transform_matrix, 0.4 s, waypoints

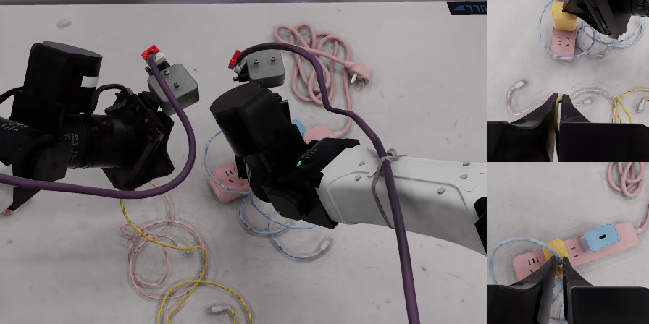R 399 -43 97, 85 6 -53, 12 -99 8, 7. L 338 79 142, 41 -67 -62, -86 -52 0, 5. Camera -85 9 760, 56 -4 -83, -5 -100 1
right matrix: 0.520 0.117 0.846 0.399 0.133 -0.990 0.055 -0.043 0.844 0.084 -0.530 0.097; gripper: 0.007
left matrix: 0.320 -0.856 0.407 0.338 -0.527 -0.517 -0.674 0.079 0.787 0.001 -0.616 0.142; gripper: 0.005

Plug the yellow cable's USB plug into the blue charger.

right matrix: 0.548 0.123 0.827 0.401 0.156 -0.987 0.044 -0.040 0.822 0.105 -0.560 0.083; gripper: 0.000
left matrix: 0.318 -0.862 0.395 0.333 -0.531 -0.507 -0.679 0.085 0.785 0.006 -0.619 0.143; gripper: 0.000
